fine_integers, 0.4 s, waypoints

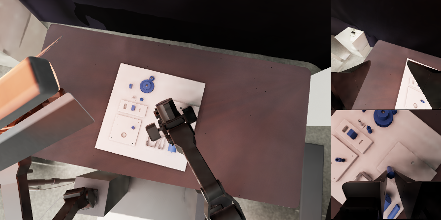R 341 -26 62, 29 19 -94, 54 -84 0, 12. L 352 362 302, 75 23 -63, 31 -95 2, 85. Camera 221 -38 965, 17 3 -98, 13 -99 -1
34139,-2596,6167,-28731,-8461,-5163,1249,35160,36219,30212,-26972,-4360,-12964,8486

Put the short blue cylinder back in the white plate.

34377,-2424,6188,-29067,-8550,-4045,513,35159,36231,30214,-26950,-4270,-12991,8596
